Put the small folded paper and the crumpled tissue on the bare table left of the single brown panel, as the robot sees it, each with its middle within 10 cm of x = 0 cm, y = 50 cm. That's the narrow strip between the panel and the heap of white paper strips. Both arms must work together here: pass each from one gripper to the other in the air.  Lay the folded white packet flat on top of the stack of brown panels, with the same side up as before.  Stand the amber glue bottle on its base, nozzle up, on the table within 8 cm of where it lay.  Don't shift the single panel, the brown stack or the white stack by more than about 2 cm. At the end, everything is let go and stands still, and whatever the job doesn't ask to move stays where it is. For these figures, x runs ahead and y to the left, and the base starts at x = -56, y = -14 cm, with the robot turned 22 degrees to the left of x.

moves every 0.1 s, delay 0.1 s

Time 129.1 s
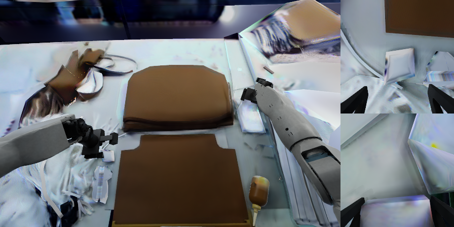C558 R619703399517590541592500461078e608628271 L427683316510599502510500400070e365576238 E500558

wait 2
R500500500500500500494
R500499500500500500494
R500499500500500500494
R500499500500500500504e508494502
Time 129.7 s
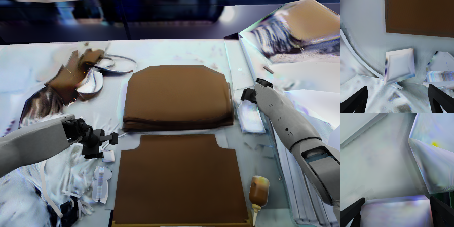C558 R619703399517590541592500461077e608628271 L427683316510599502510500400070e365576238 E500558

Re508494502
R502498500
R503497501
R498500500
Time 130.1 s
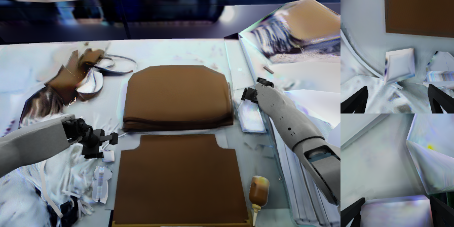C558 R620702399517589542592501461077e610627271 L427683316510599502510500400070e365576238 E500558

R498500500
hold
R500488501500498501500
R501477501500496501500
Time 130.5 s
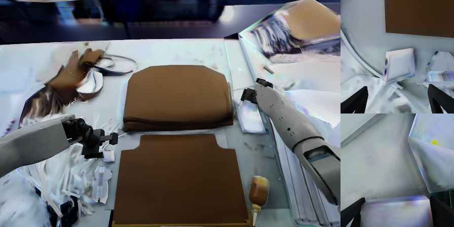C558 R619703398516590541593501462077e611627271 L427683316510599502510500400070e365576238 E500558

R496462500500492500500
R491453500501489499500
R480462499501486500500e528488494
R473474498501485500500e527485498
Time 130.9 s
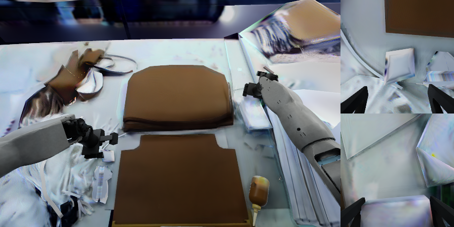C558 R614687399510589544597501476077e617625268 L427683316510599502510500400070e365576238 E500558

R478485496500487499500
R479484499500489499500
R472484499500488499500
R468481501501487500500e516481508
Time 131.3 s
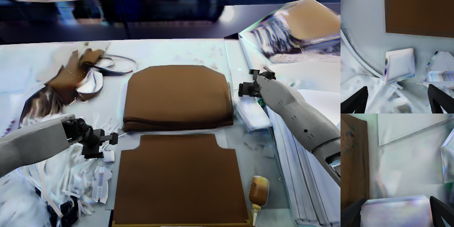C558 R603684396502590543600501493077e624621268 L427683316510599502510500400070e365576238 E500558

R466482500502487500500e518478510
R472479502502487500500
R478477505502489499500
R472479504502488500500
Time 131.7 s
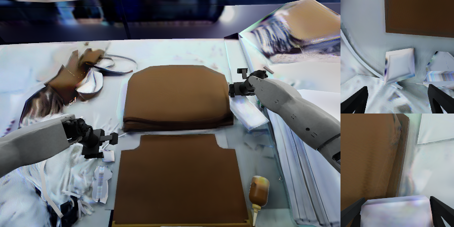C558 R589680396494590543599501512077e628616271 L427683316510599502510500400070e365576238 E500558

R465484500501486500500e509478515
R466489497500487500500e509475516
R469484501501487500500
R470477507503487500500
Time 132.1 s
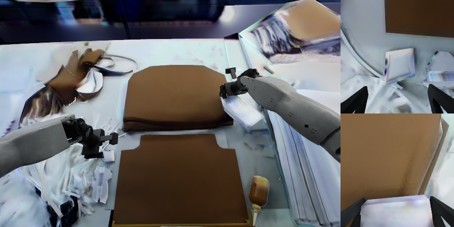C558 R576679393486591540596502529077e629611275 L427683316510599502510500400070e365576238 E500558

R472480506503488499500
R467486502501487500500e500476520
R463491498500485500500e498473522
R466489500501486501500e497474521
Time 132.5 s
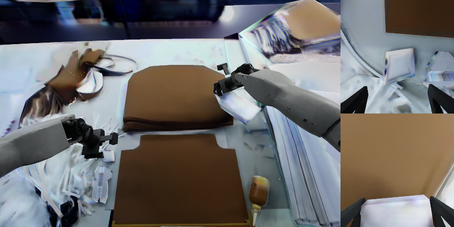C558 R563676391479591536588502548077e629604281 L427683316510599502510500400070e365576238 E500558

R467481507503487501500
R466481509503486500500
R469489503501488500500
R466494500501487500500e488480520
